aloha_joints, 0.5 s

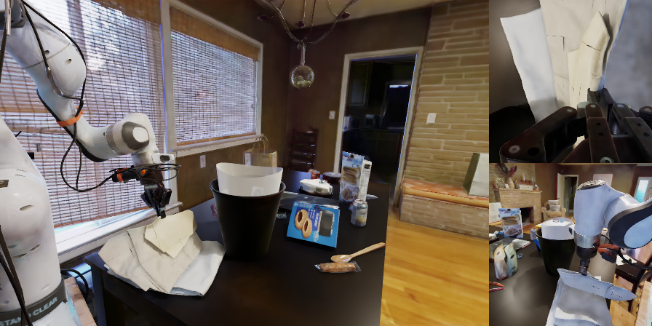R joints -5 -18 34 -156 -8 137 17, 352 135 188, 7 -26 -96, -29 92 -27, 9. Camera -2 -594 538, 71 68 -21, 69 -72 1
[-0.081, -0.323, 0.599, -2.725, -0.146, 2.398, 0.302, 0.10]

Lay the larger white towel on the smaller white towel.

[-0.150, -0.023, 0.756, -2.631, -0.449, 2.495, 0.689, 0.00]
